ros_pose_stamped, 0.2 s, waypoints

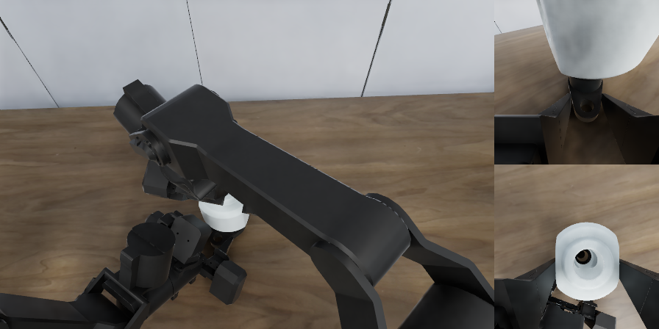R 352 -5 117, 34 -11 -93, -26 -97 2, 67. L 329 14 15, 70 -51 -50, -59 -81 -1, 34. Camera 71 -55 581, 59 2 -81, -1 -100 -4
right_pose: {position: {x: 0.3519, y: -0.0046, z: 0.1168}, orientation: {x: 0.975, y: -0.126, z: 0.177, w: 0.035}}
right_gripper: {position: 0.0669}
left_pose: {position: {x: 0.3291, y: 0.0135, z: 0.0154}, orientation: {x: 0.822, y: -0.270, z: 0.478, w: 0.154}}
left_gripper: {position: 0.0338}

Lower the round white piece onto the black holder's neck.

right_pose: {position: {x: 0.3520, y: -0.0040, z: 0.1088}, orientation: {x: 0.975, y: -0.130, z: 0.176, w: 0.033}}
right_gripper: {position: 0.0266}
left_pose: {position: {x: 0.3292, y: 0.0135, z: 0.0154}, orientation: {x: 0.821, y: -0.270, z: 0.478, w: 0.154}}
left_gripper: {position: 0.0000}
